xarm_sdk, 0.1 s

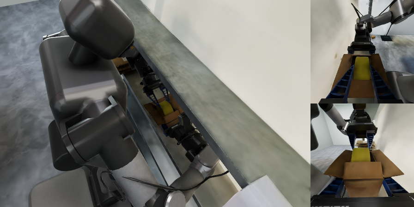R 291 -43 83, -10 98 -14, 99 10 0, 82. L 283 2 142, 9 -88 -47, -99 -10 0, 45. Camera 0 -501 825, 28 58 -77, 90 -43 0
right.set_servo_cartesian([291.5, -42.6, 82.7, -179.0, -82.0, 94.9])
right.set_gripper_position(692)
left.set_servo_cartesian([283.1, 2.0, 142.3, 179.7, -61.9, -84.0])
left.set_gripper_position(376)

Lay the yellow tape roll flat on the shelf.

right.set_servo_cartesian([291.5, -42.6, 82.7, -179.0, -81.9, 95.0])
right.set_gripper_position(576)
left.set_servo_cartesian([284.2, 22.8, 160.5, 179.5, -67.7, -82.9])
left.set_gripper_position(241)
